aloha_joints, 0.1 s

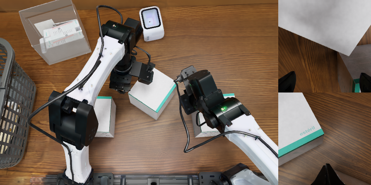R joints 27 72 48 -35 3 1, 291 -112 153, 52 20 -83, 44 -90 6, 0. L joints -23 119 108 -87 0 75, 336 104 154, -12 4 -99, -98 14 12, 74. Camera 30 24 915, 33 3 -94, -1 -100 -4
[-0.404, 2.069, 1.890, -1.524, 0.006, 1.306, 0.73, 0.473, 1.260, 0.845, -0.608, 0.051, 0.011, 0.00]

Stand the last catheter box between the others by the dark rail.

[-0.277, 2.185, 2.048, -1.581, 0.268, 1.716, 0.78, 0.645, 1.112, 0.641, -0.449, 0.394, 0.043, 0.00]
